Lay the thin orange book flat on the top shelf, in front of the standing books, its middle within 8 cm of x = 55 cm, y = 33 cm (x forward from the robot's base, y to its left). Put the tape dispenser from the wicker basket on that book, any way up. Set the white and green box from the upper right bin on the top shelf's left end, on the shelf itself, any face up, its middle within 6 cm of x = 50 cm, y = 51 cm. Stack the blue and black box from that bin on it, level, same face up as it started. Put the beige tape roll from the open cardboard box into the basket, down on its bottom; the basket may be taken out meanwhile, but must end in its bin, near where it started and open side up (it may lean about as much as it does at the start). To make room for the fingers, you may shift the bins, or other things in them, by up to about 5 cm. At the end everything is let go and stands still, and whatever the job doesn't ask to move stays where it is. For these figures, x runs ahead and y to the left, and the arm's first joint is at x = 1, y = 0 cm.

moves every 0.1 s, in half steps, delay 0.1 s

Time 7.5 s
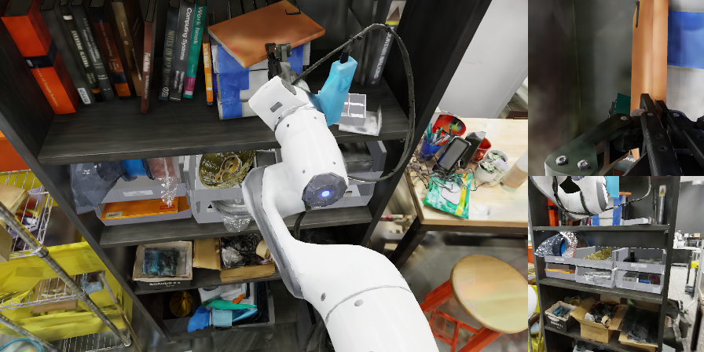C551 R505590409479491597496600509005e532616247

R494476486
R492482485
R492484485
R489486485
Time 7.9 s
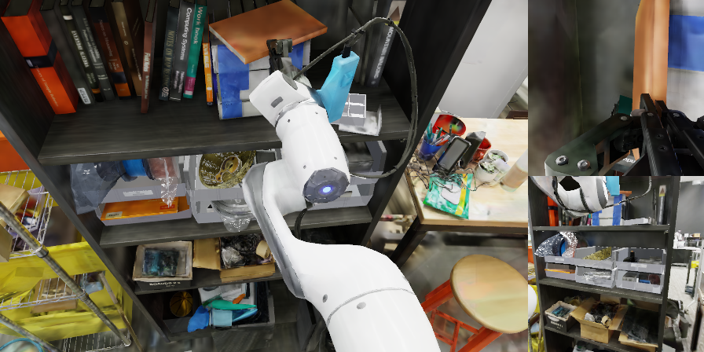C551 R506589409480491598497600508005e532616246

R489486485
R491486486
R494490489
R498496493
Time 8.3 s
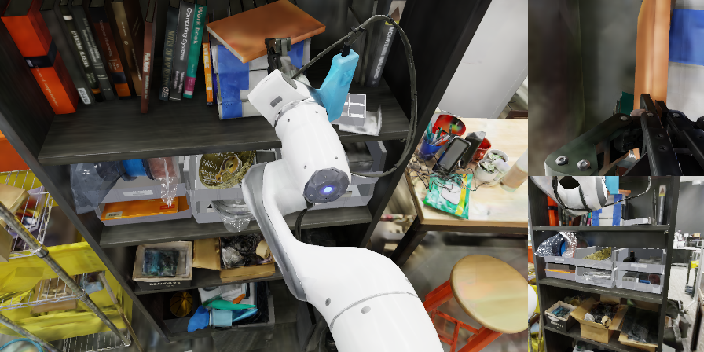C551 R505587408478491597496600508005e533617245

hold
R501504501
R502506504
R500506503
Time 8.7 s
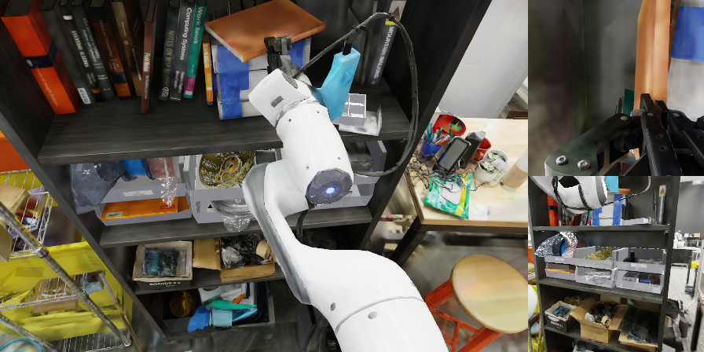C551 R505586407478491597497600509005e534617245

R500504503
hold
hold
R482492481499502499495
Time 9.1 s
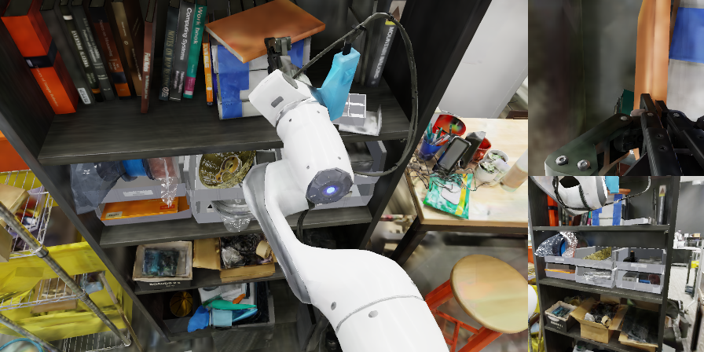C551 R505587407478491597498600509005e534617245

R465482458496504499495
R451472438494508498495
R448468427493512499495
R452470425492514500495
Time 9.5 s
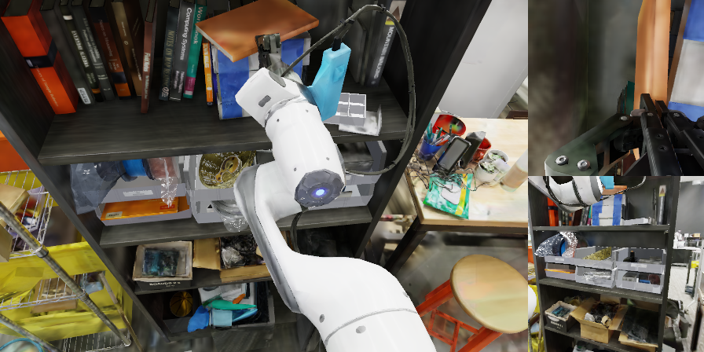C551 R500584404478491597501600509005e531616242

R455480425493516502495
R457486425493518502495
R457494425493518502495
R470502441493516505495
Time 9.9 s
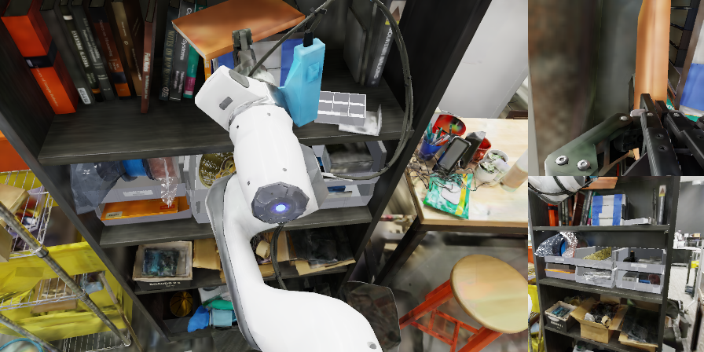C551 R490576391483493598505600508005e519616229

R467508441496518504495
R465512440497522503495
R458516436499526501495
R469518448497524503495
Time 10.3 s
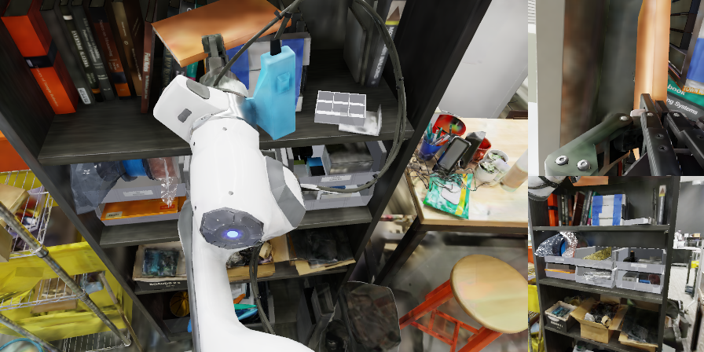C551 R483573383488493599508599508005e509618221

R469524448499524504495
R470528446500526503495
R463532443503528503495
R475532453502526504495
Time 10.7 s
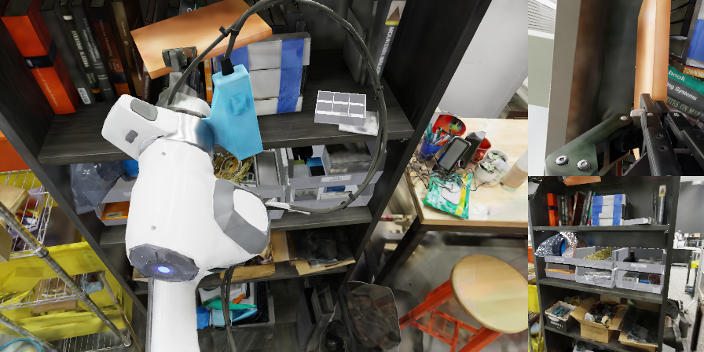C551 R472573372497492600512599509005e495623211

R473542455503526505495
R473550458503526505495
R469556456503528505495
R480550466502526507495
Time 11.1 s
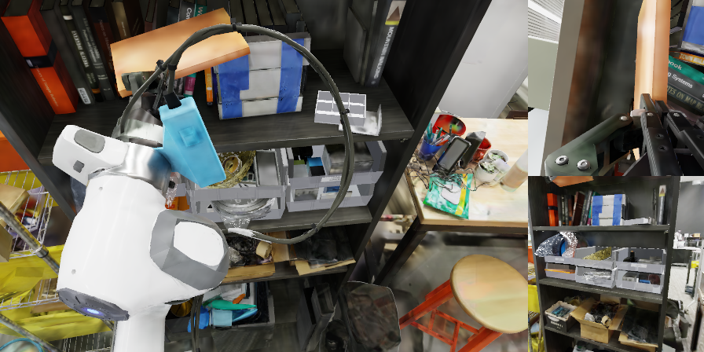C551 R462576364505489599515598510005e483631203

R479560476503526508495
R479570487502524510495
R476582494501524511495
R489570501501522511495
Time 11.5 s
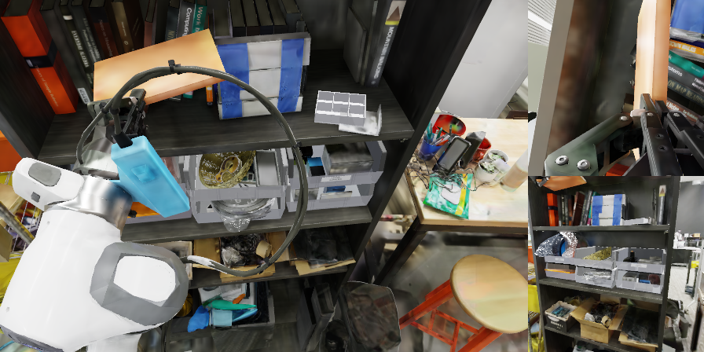C551 R453583358512488599516598510005e474640198

R491572510501520511495
R490574518499518513495
R485584526498518514495
R494572527499516513495
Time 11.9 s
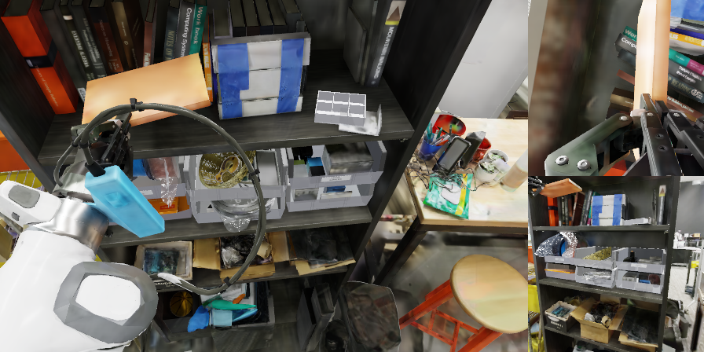C551 R446592356517490598514599508005e468646196

R496574534501516514495
R498576541501516514495
R496584547499516516495
R504570544499516513495
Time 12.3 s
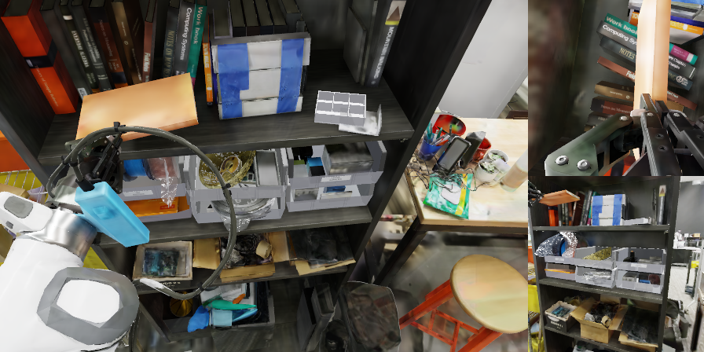C551 R439602358519492598512599506005e463650196

R511572550499518513495
R519576557501518514495
R519584565501520514495
R525570559502518513495
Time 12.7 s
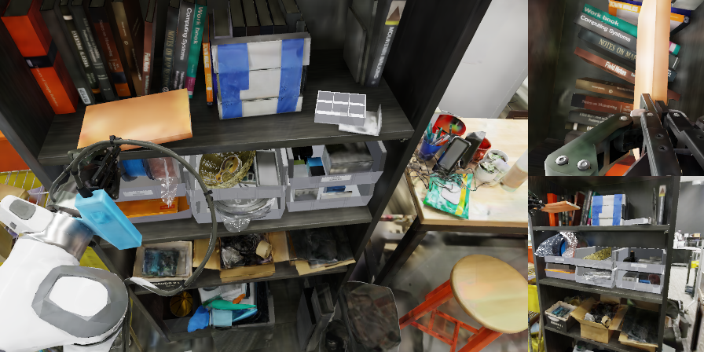C551 R435611362521494598510599504005e458652198

R533570562501520511495
R540564560502520513495
R542562558502518513495
R541548550503516511495
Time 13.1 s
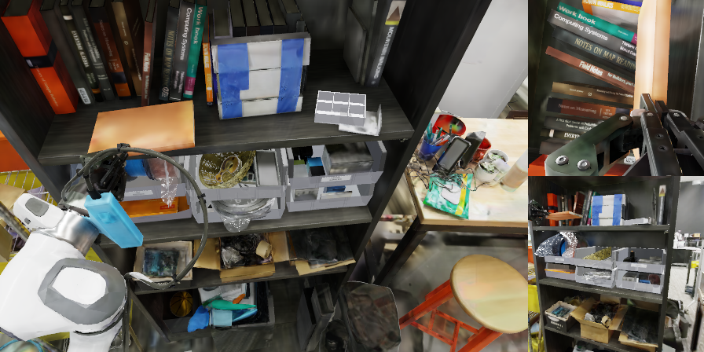C551 R434623369526497596507600502005e451654203

R539542546503514508495
R538536542505512507495
R535534539505512507495
R535532536506510508495
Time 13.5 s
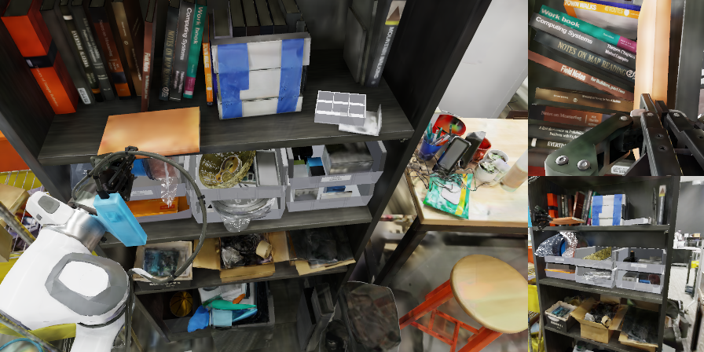C551 R435628373529498596506600501005e448656205

R535526533506510508495
R534522531506508508495
R533522529506508508495
R531524528505506507495
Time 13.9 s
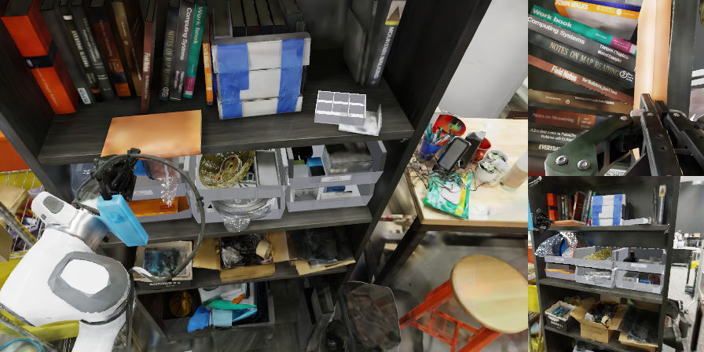C551 R435632375530498595506600500005e446657207

R533526526505506507495
R534522525505506507495
R537516525506508508532
R538512523506508508532
